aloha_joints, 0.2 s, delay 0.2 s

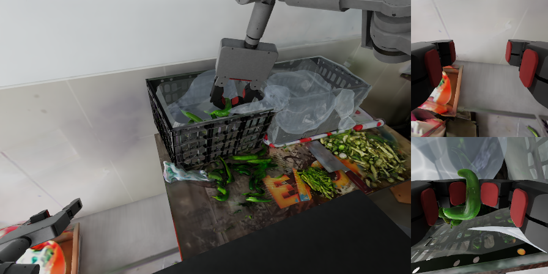R joints 17 84 136 31 132 -71 -144, 726 -346 209, 25 3 -97, -33 -94 -11, 2. L joints -82 -90 106 -97 23 45 -29, 704 438 -128, 74 4 -68, 4 -100 -2, 106. Torso joints 499. Base. Head -20 46. Camera 133 -20 706, 66 -25 -71, -34 -94 0
[-1.434, -1.577, 1.850, -1.692, 0.394, 0.794, -0.501, 1.00, 0.291, 1.460, 2.376, 0.538, 2.303, -1.233, -2.509, 0.02, 0.499, 0.000, 0.000, 0.000, -0.351, 0.797]

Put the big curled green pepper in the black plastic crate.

[-1.434, -1.577, 1.850, -1.693, 0.394, 0.794, -0.501, 1.00, 0.282, 1.451, 2.360, 0.571, 2.304, -1.195, -2.497, 0.01, 0.499, 0.000, 0.000, 0.000, -0.350, 0.797]
